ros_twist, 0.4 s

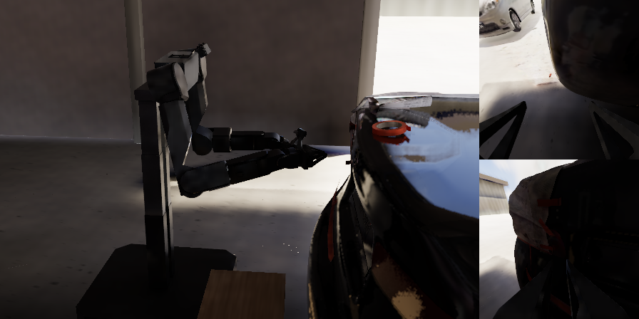R 672 -167 929, 92 40 0, 40 -92 -1, 21. L 611 269 748, 85 8 -52, 2 -99 -13, 99. Base. Camera 606 -2053 1590, -12 93 -34, 99 12 0

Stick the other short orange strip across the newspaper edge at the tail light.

right_twist: {linear: {x: -0.012, y: -0.001, z: 0.017}, angular: {x: 0.00, y: -0.02, z: 0.01}}
right_gripper: {position: 0.022}
left_twist: {linear: {x: 0.000, y: 0.000, z: 0.000}, angular: {x: 0.00, y: 0.00, z: 0.00}}
left_gripper: {position: 0.099}
cmd_vel: {linear: {x: 0.000, y: 0.000}, angular: {z: 0.000}}
